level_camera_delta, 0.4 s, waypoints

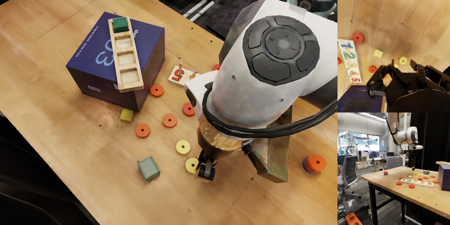R 77 502 152, -6 100 0, -31 -2 -95, 55. Camera 556, 0 89 46, 100 0 0

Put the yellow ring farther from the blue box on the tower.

R483509493500501493499
